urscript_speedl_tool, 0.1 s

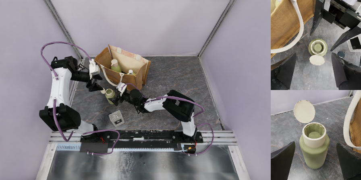R -167 722 379, -91 2 42, 42 0 91, 82. L -225 610 395, 80 57 17, 19 3 -98, 72. Camera 864, -2 87 49, 100 2 0

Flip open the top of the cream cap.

speedl(in_tool([-0.018, 0.016, -0.049, -0.08, -0.31, 0.00]), a=5) # right
rq_move(7) # right
speedl(in_tool([-0.003, 0.001, 0.002, 0.00, 0.00, 0.00]), a=5) # left
rq_move(41) # left
